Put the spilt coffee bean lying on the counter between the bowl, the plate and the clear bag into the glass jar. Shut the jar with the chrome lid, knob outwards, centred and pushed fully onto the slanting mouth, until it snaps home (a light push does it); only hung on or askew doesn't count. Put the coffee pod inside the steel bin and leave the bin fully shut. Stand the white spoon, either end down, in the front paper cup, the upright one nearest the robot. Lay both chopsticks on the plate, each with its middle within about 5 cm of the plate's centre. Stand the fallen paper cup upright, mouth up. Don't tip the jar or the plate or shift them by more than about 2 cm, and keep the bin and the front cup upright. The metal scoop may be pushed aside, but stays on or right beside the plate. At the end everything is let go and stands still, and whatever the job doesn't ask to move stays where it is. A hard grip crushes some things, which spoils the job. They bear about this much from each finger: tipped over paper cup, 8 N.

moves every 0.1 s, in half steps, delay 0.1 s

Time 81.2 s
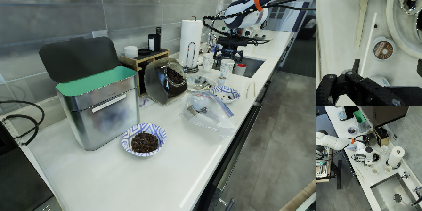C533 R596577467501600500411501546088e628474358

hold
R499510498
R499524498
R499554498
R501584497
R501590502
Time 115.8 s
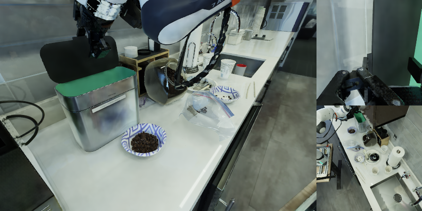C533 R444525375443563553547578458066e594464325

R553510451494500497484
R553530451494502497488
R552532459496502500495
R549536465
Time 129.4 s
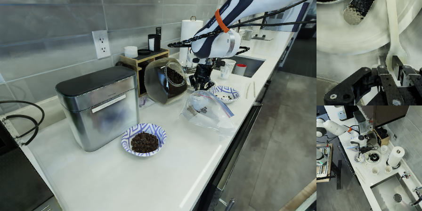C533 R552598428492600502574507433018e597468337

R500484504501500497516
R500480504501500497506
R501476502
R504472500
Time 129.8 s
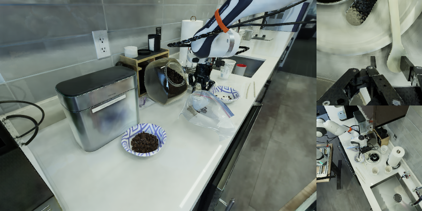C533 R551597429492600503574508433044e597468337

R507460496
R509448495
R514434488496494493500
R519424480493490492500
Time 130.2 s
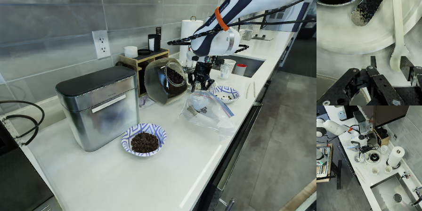C533 R551595430492600503574508434044e598468336

R519430477493490492500
R518440478493490492500
R517456481496492493500
R516470484496496493500
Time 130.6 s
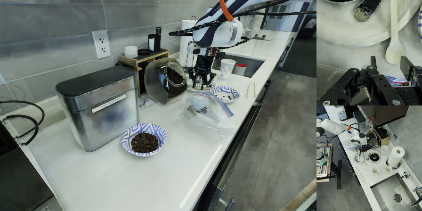C533 R552588429493600501577506437044e600466335

R515478487499498494500
R515480487499498494500
R514480488499498494500
R514480488499498494500
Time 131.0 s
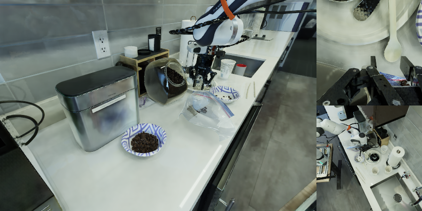C533 R552587429494600500578505438044e601465334

R512482489
R506484490
R502492492
R500498493
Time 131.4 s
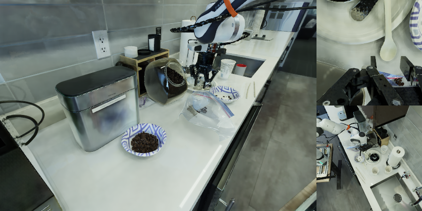C533 R553585428496600500579503439044e602464334

R501504495
R502506496
R502504499
hold
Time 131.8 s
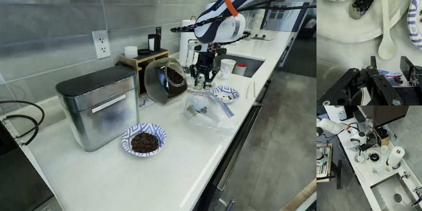C533 R553585427496600499579502438044e602464333

hold
hold
hold
hold
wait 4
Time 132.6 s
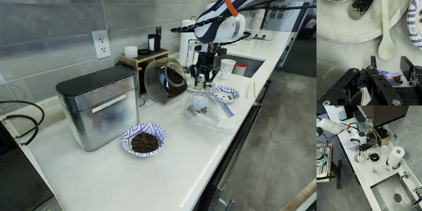C533 R554585428496600499579503438044e602464333

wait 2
R502506499499498498506
R502512499499496498506
R502524496500490493500
R504536495500484488500
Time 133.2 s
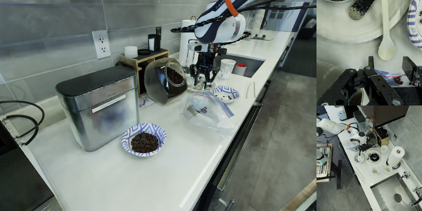C533 R554585428497600500579502439050e602464333

R502546496499480487500
R502554499499478487500
R499552503499482491500
R500548507499488494500
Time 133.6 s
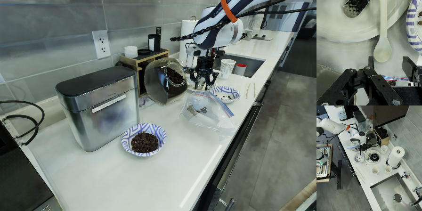C533 R555589426502600500583498444050e600465333

R499542510501492497500
R499538510499492498500
R498538508500492500500
R498538508500494500500
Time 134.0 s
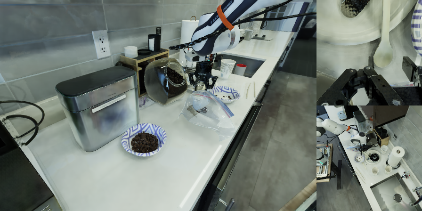C533 R555594426504600500584496446050e598467335

R498538508
R498538508
R497532506
R497528506
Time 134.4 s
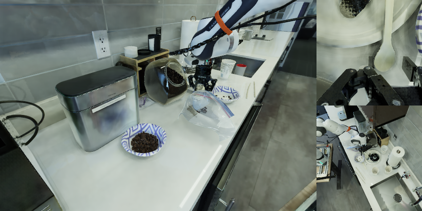C533 R555597426505600501584496447050e597468335

R497522506
R497518506
R497516506
R497516506497496502500
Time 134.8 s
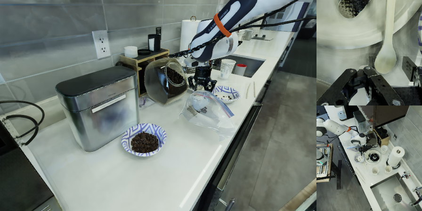C533 R555599426506600501585496447050e596469336

R497514506
R494510506
R492504507
R492502507
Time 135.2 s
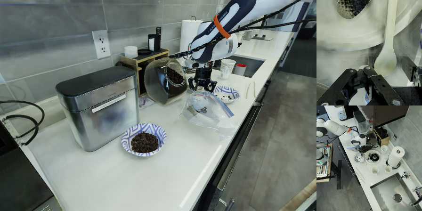C533 R556600426505600500585496448050e596469337

R493502504
R495500503
hold
hold
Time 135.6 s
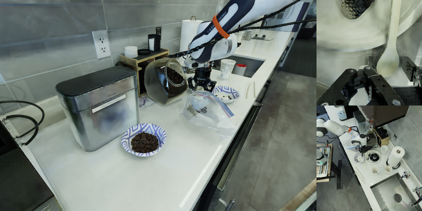C533 R555600427505600500586496448050e596470337

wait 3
R502500496
R502500496
R502500496
hold
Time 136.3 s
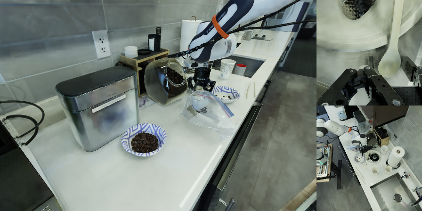C533 R555600427504600500586496448050e595470337

hold
R501502497
R501506497499500503500
R501508497
R501510497502500503500
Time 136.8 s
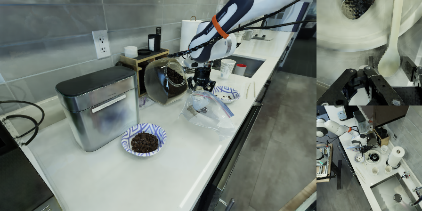C533 R555600427504600500586496448050e595470338

R501510497
R501510497
R501510497502500503460
R501510497502500503460
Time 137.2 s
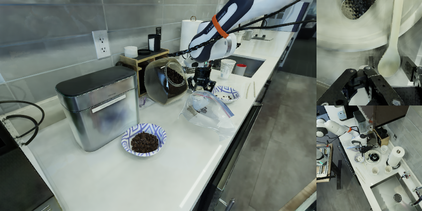C533 R555600427503600500586497448048e595470338

R504510495503500501460
R511512491499500498464
R511512491501500497465
R511512491501500497465
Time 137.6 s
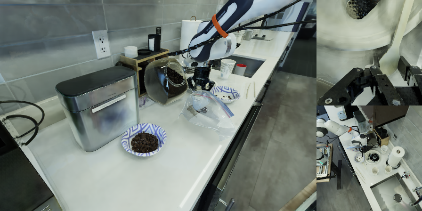C533 R553600427502600500586498448035e596470338

R511512491
R511512491
R511512491
R511512491
R511512491
R511512491
R511512491
R511512491
R511512491
R511512491
R511512491
R511512491
R511512491
R511512491
R511512491
R511512491
R511512491
R511508491
R511502491
R511492491
R511482491
R518450495
R521418497
R533388509500504500490
R539366519499508503490
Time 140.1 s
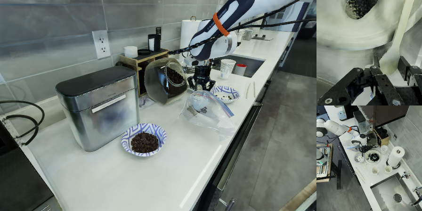C533 R554599427503600500586498449035e596469337

R562360548498532513490
R583362572495552519490
R598372591492568526490
R601382599489576529490
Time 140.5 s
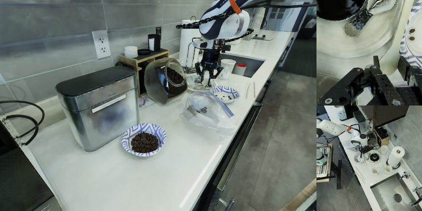C533 R563581435496600498577502437035e605464336

R599392605490578531490
R593400606490578531490
R590410610487580530490
R593418615487582530490
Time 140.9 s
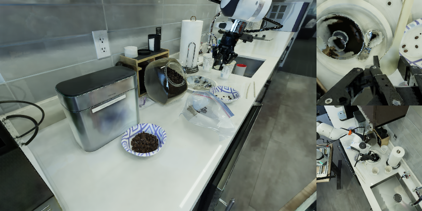C533 R578568448480598497552508415035e613463339

R598434623486582529490
R602448630485582530490
R601458629485580530490
R599464628485578527490
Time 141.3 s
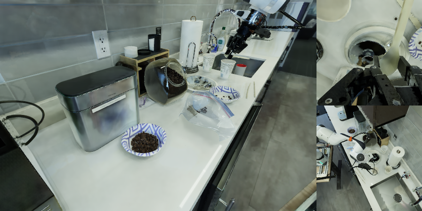C533 R596557466460592505506508401035e619466347

R577470606487562521490
R555474584490548515490
R525478555492530507490
R503482533494516501490
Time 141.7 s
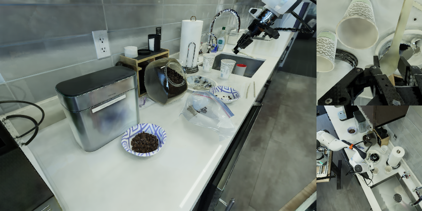C533 R610555480452586514476502403035e624472355

R493482520495510499490
R492482514496506498490
R494482510497506499490
R498484508497506499490
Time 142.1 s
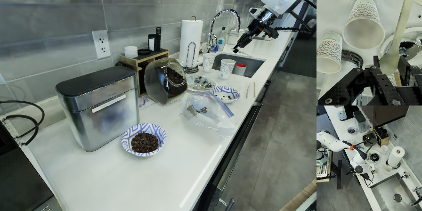C533 R610554482452586514473501404035e624474357

R499486505
R502492503
R503498501
R504502500
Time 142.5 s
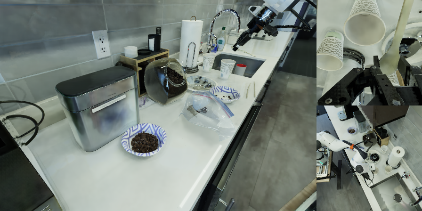C533 R609552483451586515470500405035e624474357

R503504498
R502504499
R501502497
hold
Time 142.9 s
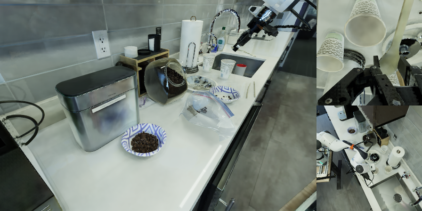C533 R609553484452586515470499405035e624474357

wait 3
R495496507503502505490
R488490516504504511490
R475480540512510530490
R460470562520516544490
R453464582527520556490
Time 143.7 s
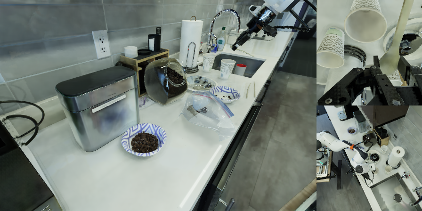C533 R607551485447583518467499406035e624474358

R452464592530522561490
R452468594531524563490
R455472595531524563490
R476506574534524559490
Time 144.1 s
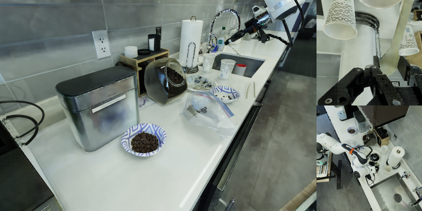C533 R598545497428560534457498410035e627477360

R494538554536524555490
R514566529525518536490
R526580508516512521490
R524576498509508508490
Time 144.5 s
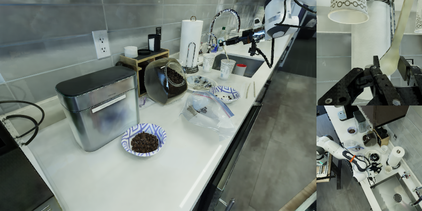C533 R596551504419535547449498414035e630482365

R519564494509504504490
R516560491508504502490
R516560488506502503490
R515550489506502503490
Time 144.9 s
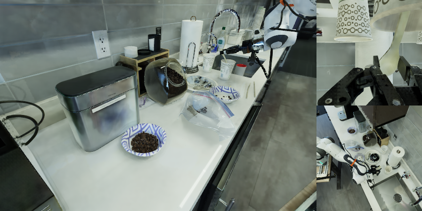C533 R599562504419534549448498415035e632486368

R513538490506502503490
R509520495506502503490
R505506497506502503490
R502498496506502503523
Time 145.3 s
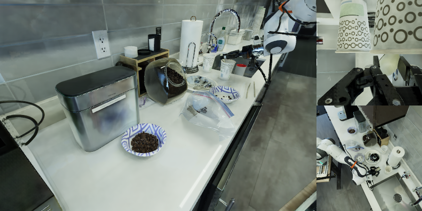C533 R601568503419534549448498415035e632488369

R503496498506504503523
R503496498506504503523
R502498496504502502515
R504500495503502501505
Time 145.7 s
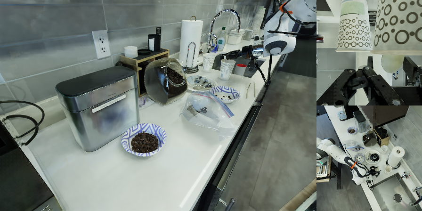C533 R601568503419532550447499415055e633488369

R502498496
R501498497
R500496496
R498496497
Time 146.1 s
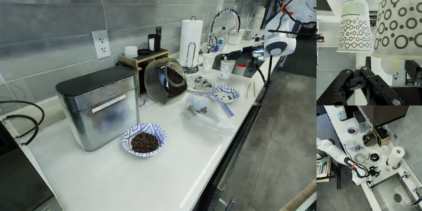C533 R601569503419531550447500415058e633488369

R501496497
hold
hold
hold
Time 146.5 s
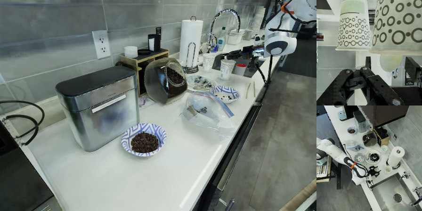C533 R601568502419531550447500415058e633487369

hold
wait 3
R502494499
R505486497
R515466489
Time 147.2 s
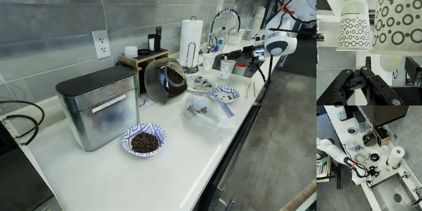C533 R601568502420531551447500415058e633487368

R521448481
R514446453488498479463
R506452425473494458463
R486464400460494435467
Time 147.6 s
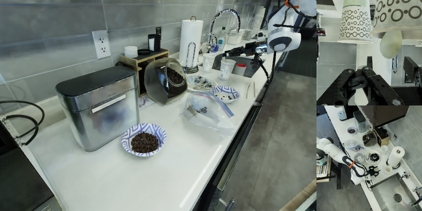C533 R603563501420532551447502415054e633484366

R468470384454494423477
R461484379452496419488
R465500379451496418500
R478534377452498417500
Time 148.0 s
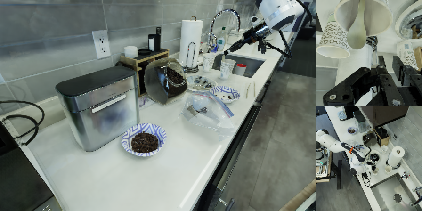C533 R598558485440572534454503411020e624470353

R489560377455500417500
R497588382456502419500
R501602389460502422500
R509606414466502437500
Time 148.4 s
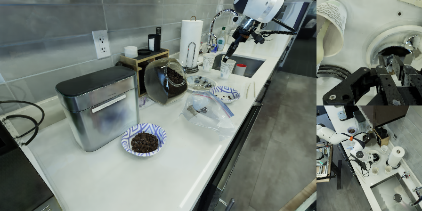C533 R593566466474596513459502409021e616466345

R517606442474504450500
R525586474484506468500
R532566495490508478500
R530534508495508487500
